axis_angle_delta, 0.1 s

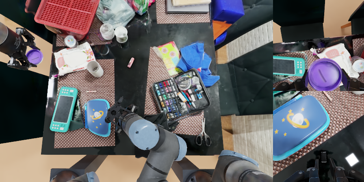R 331 52 49, 17 29 -94, 86 -52 0, 26. L 558 390 201, 0 0 -100, 100 -9 0, 67. Camera 330 -17 755, 17 0 -99, 0 -100 0

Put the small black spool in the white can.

right position: 0.5 0.7 -2.1; rotation: -0.41 -0.58 0.70 0.5; gripper: 2.6
left position: 0.0 0.0 0.0; gripper: 2.6
